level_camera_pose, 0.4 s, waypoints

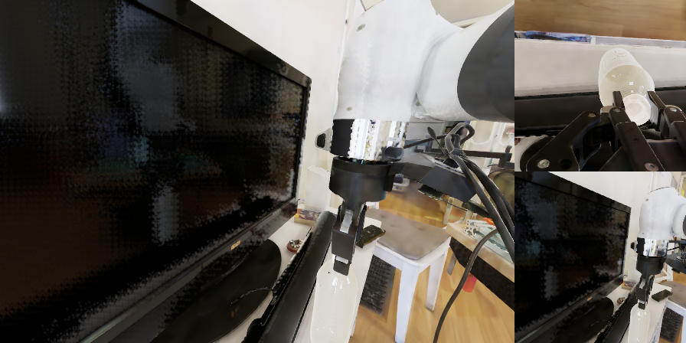R 146 210 264, -1 100 0, -56 0 -83, 28. Camera 403, 1 24 97, 100 -3 0
R536552316499600500444500417028

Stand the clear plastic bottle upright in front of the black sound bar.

R535554316500600500443501418000
